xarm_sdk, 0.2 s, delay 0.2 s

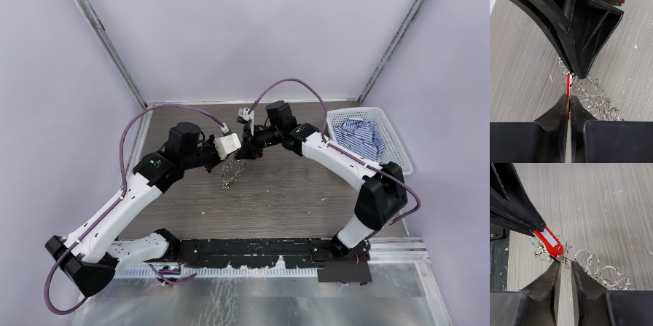R 279 53 228, -3 93 -37, 96 -8 -27, 11. L 258 89 261, 50 -69 -53, -87 -38 -32, 3. Camera -112 15 856, 49 2 -87, 0 -100 -3
right.set_servo_cartesian([279.0, 53.1, 228.3, -143.4, -62.7, 51.9])
right.set_gripper_position(109)
left.set_servo_cartesian([257.8, 89.0, 261.4, -148.5, -51.7, -92.2])
left.set_gripper_position(33)

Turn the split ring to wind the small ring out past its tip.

right.set_servo_cartesian([277.8, 52.4, 224.1, -143.0, -62.5, 52.0])
left.set_gripper_position(0)
